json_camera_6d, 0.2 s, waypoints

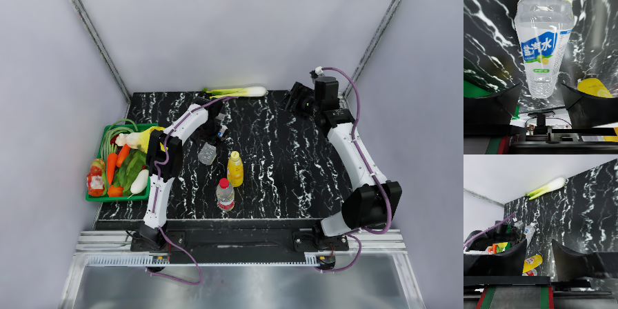R 200 -175 875, -37 -44 82, 85 21 49, 57. L -101 -31 1055, 4 44 90, 90 37 -22, 88. Camera 958, -2 -51 -86
{"right": {"position": [0.200, -0.175, 0.875], "rotation": [0.388, -0.874, -0.293, 0.845, 0.210, 0.491], "gripper": 0.057}, "left": {"position": [-0.101, -0.031, 1.055], "rotation": [0.426, -0.818, 0.387, 0.904, 0.367, -0.219], "gripper": 0.088}}

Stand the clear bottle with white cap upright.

{"right": {"position": [0.186, -0.176, 0.871], "rotation": [0.441, -0.881, -0.171, 0.795, 0.295, 0.530], "gripper": 0.056}, "left": {"position": [-0.096, -0.021, 1.087], "rotation": [0.431, -0.837, 0.338, 0.901, 0.375, -0.218], "gripper": 0.088}}
